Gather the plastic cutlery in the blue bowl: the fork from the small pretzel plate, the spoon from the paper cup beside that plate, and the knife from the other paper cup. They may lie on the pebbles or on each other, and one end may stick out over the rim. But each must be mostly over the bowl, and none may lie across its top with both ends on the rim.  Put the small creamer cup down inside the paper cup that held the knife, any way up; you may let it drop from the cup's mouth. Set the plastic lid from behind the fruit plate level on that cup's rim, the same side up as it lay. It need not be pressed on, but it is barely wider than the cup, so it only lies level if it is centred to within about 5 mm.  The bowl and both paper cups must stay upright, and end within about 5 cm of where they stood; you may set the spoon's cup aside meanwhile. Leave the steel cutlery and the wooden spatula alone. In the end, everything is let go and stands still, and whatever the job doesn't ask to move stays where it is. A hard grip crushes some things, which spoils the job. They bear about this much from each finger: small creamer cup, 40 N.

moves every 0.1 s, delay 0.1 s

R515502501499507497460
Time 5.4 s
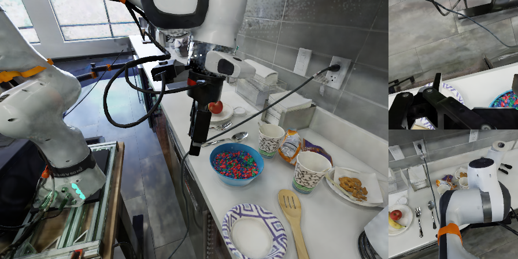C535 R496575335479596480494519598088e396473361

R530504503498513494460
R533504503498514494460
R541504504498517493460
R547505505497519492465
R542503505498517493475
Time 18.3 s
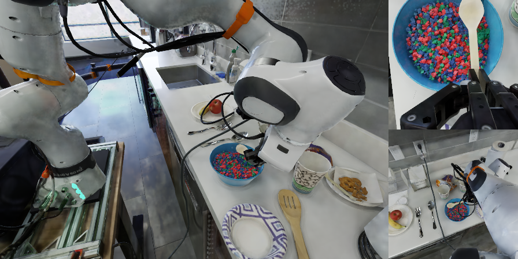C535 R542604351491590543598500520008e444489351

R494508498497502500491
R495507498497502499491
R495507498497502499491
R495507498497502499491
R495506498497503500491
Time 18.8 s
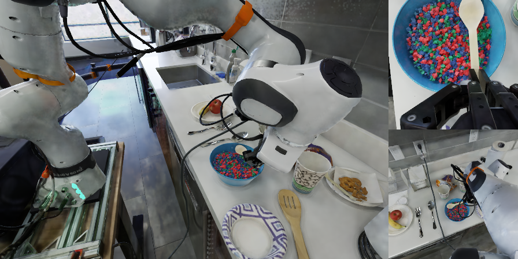C535 R542605351491590543598500520008e444489351

R494505498498502500491
R495501499
R496498499
R497496499
R498496499
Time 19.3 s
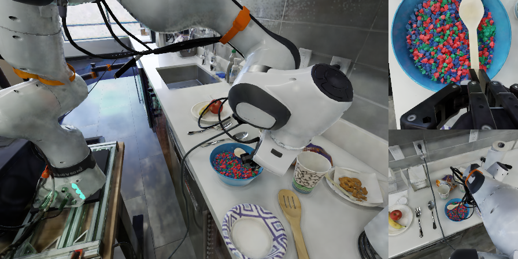C535 R541607351492591542598500519008e444489351

R499498499
hold
hold
hold
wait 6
R502501500500500500514
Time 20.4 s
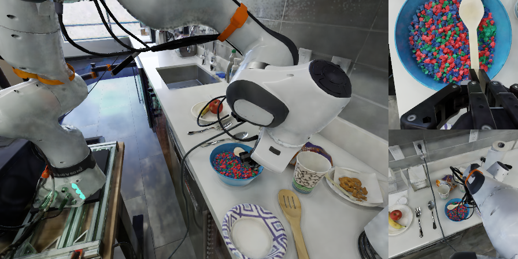C535 R540606351493591541598500518008e443488351

R502501500500500500513
R502501500500500500513
R502501500500500500505
R508482499494500497500
R514462498487499494500
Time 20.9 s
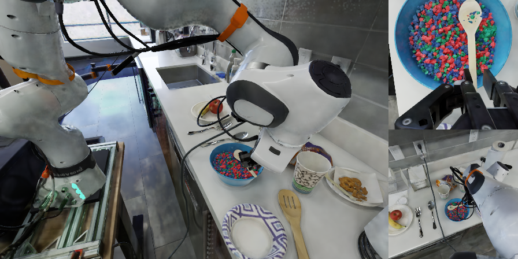C535 R540606351493591541598500518021e442487352

R525456496483498492508
R531455495481498491508
R528466495484498492506
R532481492485499493500
R535493489486499494500
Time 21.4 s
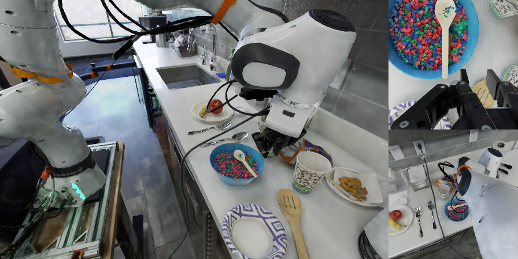C535 R551594351502597524598493520030e440485356

R538498488487499495500
R531501490490499496500
R529503490492499497500
R527503490493499498500
R525502490493499498500
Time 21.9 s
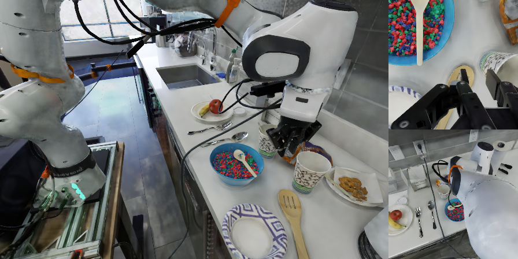C535 R561592350508599512597489521030e443487358

R523501491493499498500
R520501493494499498500
R517501493495499498500
R516501493495499499500
R515500493495499499500
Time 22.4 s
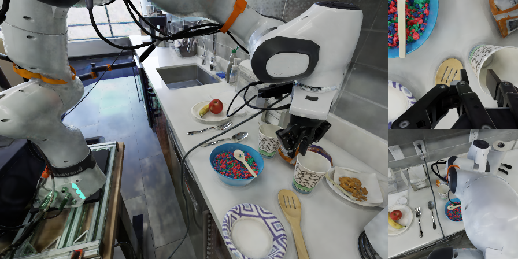C535 R568593349511599507597488522030e447490358

R515500493495499499500
R513500494496499499500
R509500494496499499500
R506500494497499500500
R504500494
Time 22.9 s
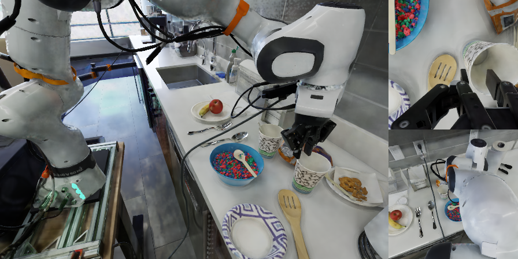C535 R571593348512599505596487523030e449491358

R504500494
R503499494
R503500495
R501500497
hold
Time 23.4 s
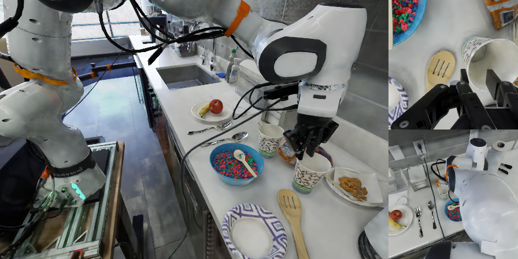C535 R572593347513599503596487524030e449492358

hold
hold
R498499501
R498499501
hold
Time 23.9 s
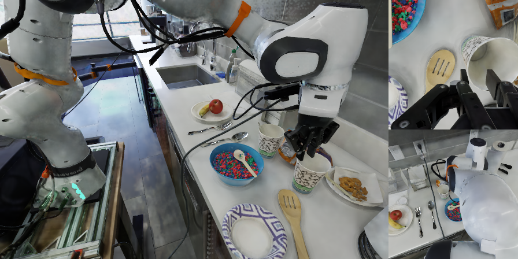C535 R572593347512599502596487524030e450492358

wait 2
R499509500
R499516501
R499521501
R500523501
R501518500
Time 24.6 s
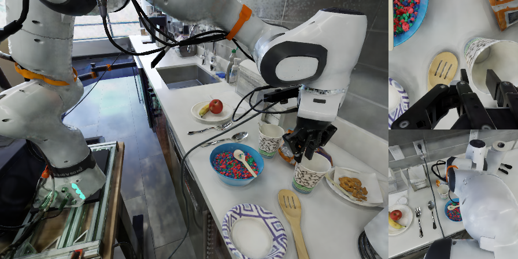C535 R572596347511599503597489524030e451493358

R501515500
R501512500
R501512500
R500512500
R500513500
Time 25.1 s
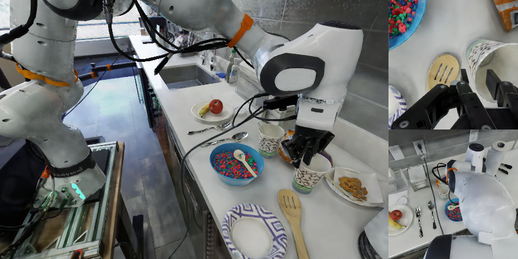C535 R572601347510599503597490524030e453495358

R500511500
R500508500
R500505500
R500503500
R500503500
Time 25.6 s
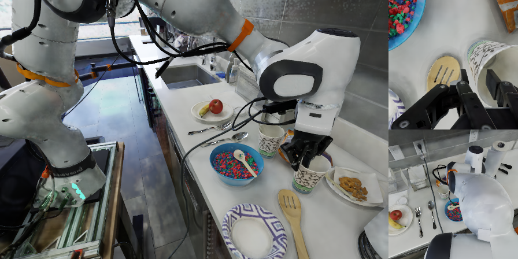C535 R572604347510599502597489524030e454496358

R499502501
R498501501
R498499501
R498498501
R498497501
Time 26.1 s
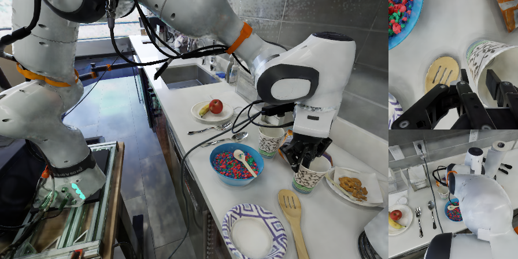C535 R573605347512599502596488524030e454496358

R498497501
R498497501
R498498501
hold
hold
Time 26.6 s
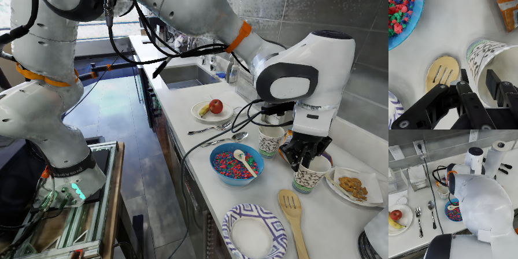C535 R572604347512599502596488524030e453495358

hold
hold
hold
R501500500500500500470
R501500500500500500470
R501500500500500500473
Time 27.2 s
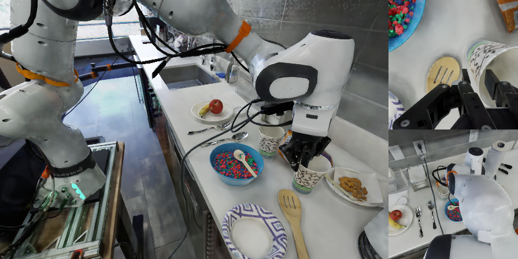C535 R572604347512599502596488524021e453495358

R501500500500500500483
R501500500500500500493
R501500499500500500495
R501500499500500500495
R501500499500500500495
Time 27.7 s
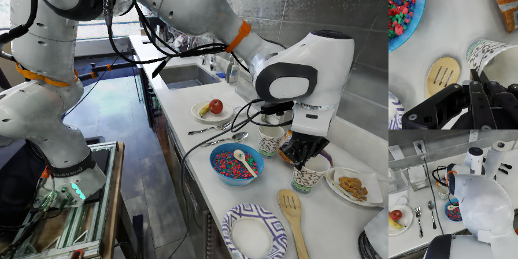C535 R572604347512599502596488523005e453495358

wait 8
R497496504
R494492508
R491492512
R488494513
R485496512
R484498510
R486499507
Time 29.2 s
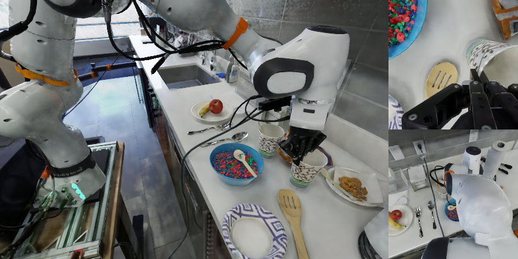C535 R571602351512599503596487525005e452494359

R487501505
R489504504
R490506505
R491505504
R492503503
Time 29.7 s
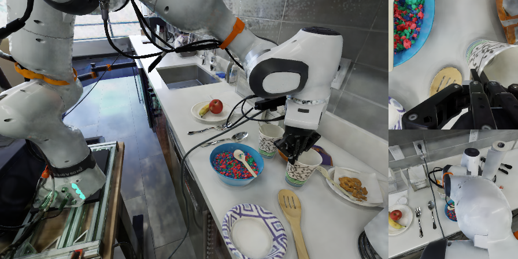C535 R569604352512599503596488526005e451493360

R494501502
R494500501
R494500501
R494500501
R495500501
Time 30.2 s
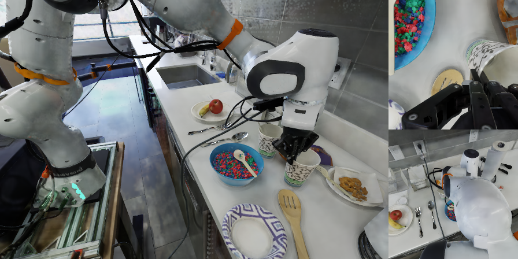C535 R568604353512599503596488524005e450492360

R497500501
hold
hold
hold
hold
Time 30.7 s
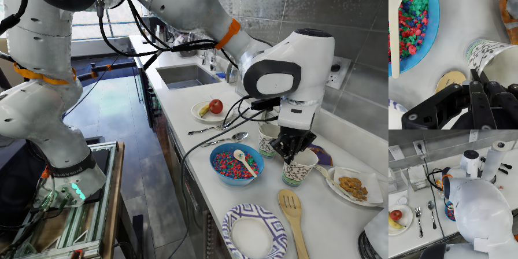C535 R567604353512599503596488523005e449492360

hold
hold
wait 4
R502500499500500500517
R502500499500500500517
R502500499500500500516
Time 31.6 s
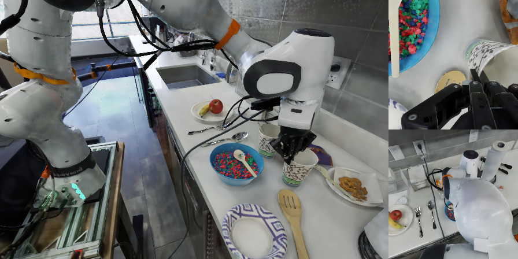C535 R567604353512599502596488524010e449491360

R502500499500500500507
R502484499
R502468499
R514461494497500500500
R524459489493499501500
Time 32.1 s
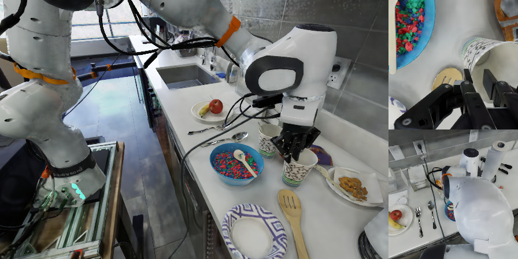C535 R569600353514599502596486524022e449492361

R534472484489499501500
R541487482488499501500
R547502481487499501500
R537510486490500502500
R539512485490500502500
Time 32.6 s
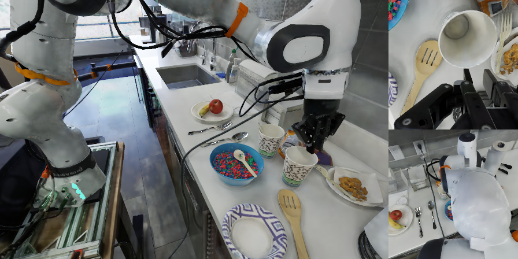C535 R580589348516598490596487527022e453495362

R542510484488500502500
R547507481486499501500
R537506486489499501500
R538513487491499501500
R538519486491500502500
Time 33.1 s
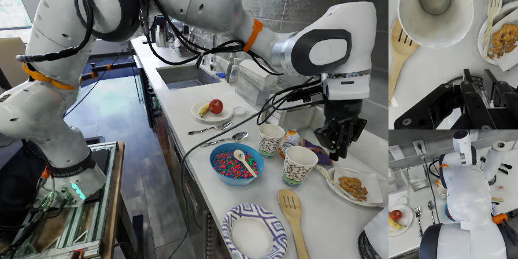C535 R593591343517596477595490529022e463507363

R540521484491500502500
R533519488493500501500
R527523492495500501500
R520523495497499501500
R515522495
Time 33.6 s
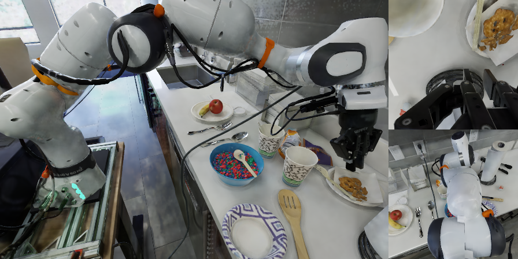C535 R603597338517594470595492529022e472522364

R512520496
R510518496
R508515496
R507514496
R506513496
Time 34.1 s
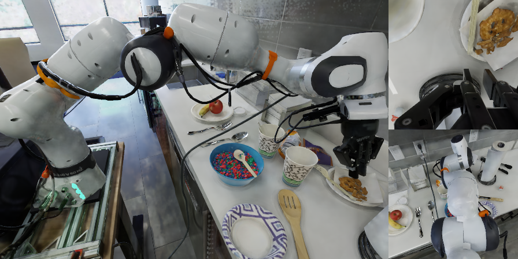C535 R607603338517593469595492529022e475530363

R505513496
R504513497
R503511498
R502508498
R501506499
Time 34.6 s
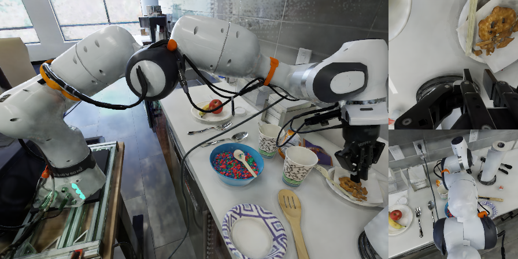C535 R608606337517593468595492529022e476536363

R500504499
R499504499
R498505499
R499505500
R500504500
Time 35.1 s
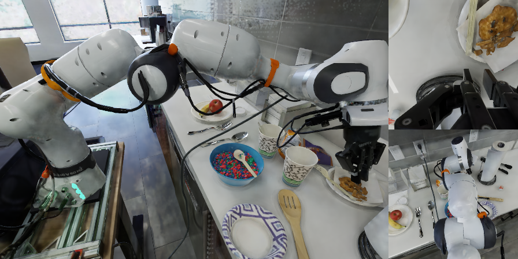C535 R608607336516593468595493529022e477538362

R500502501
hold
hold
hold
hold
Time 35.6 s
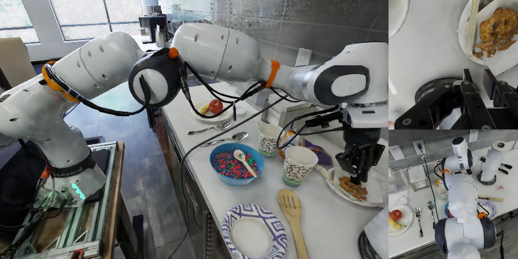C535 R609608337516594469595494530022e477540362

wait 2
R499512501
R500521502
R500528503
R502526503
R504523503
R505518503
R506515503
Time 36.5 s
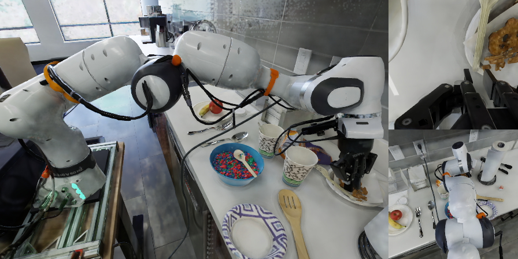C535 R607616337514594469595496531022e478543362

R506512503500501497500
R506510503500501497500
R506509503500501497500
R506509502499501497500
R506510502499501497500
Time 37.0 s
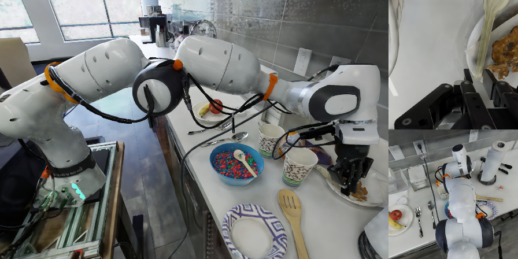C535 R607620337514594469595496531022e478545362

R506509502499501497500
R507506502499502497500
R507503502499502497500
R506501502499502497500e500503501
R505501501500502497500e500501501
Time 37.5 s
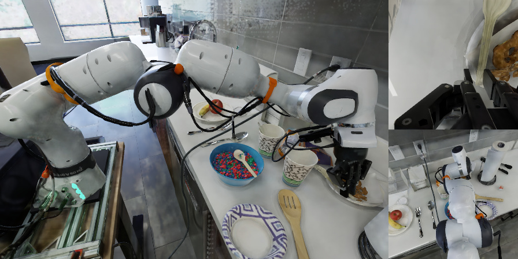C535 R608622337514594469595496531022e478547362

R504501501500502498500
R504501501
R503501501e500499501
R501501501e500497501
R501501501e500495501
